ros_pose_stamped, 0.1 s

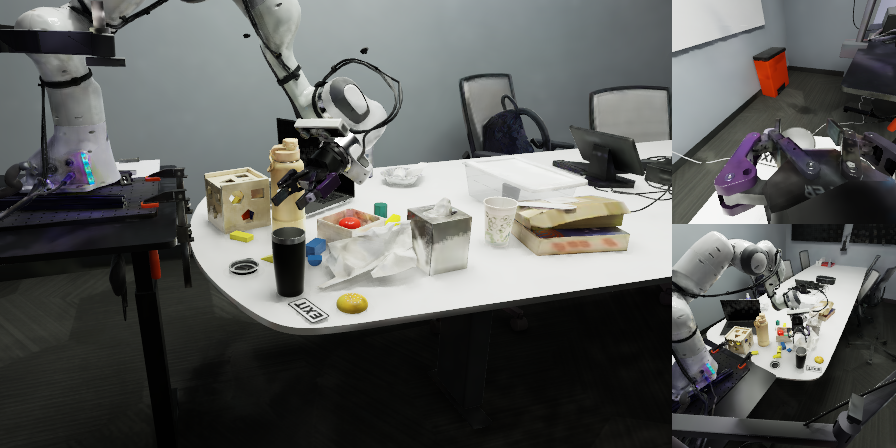R 421 -312 199, -75 -52 -41, -53 84 -11, 70. Camera 231 -1378 559, 25 90 -35, 96 -27 0
pose: {position: {x: 0.4214, y: -0.3123, z: 0.1991}, orientation: {x: 0.203, y: -0.816, z: 0.194, w: 0.506}}
gripper: {position: 0.0700}

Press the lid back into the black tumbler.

pose: {position: {x: 0.4065, y: -0.2905, z: 0.2077}, orientation: {x: -0.007, y: -0.870, z: 0.176, w: 0.460}}
gripper: {position: 0.0880}
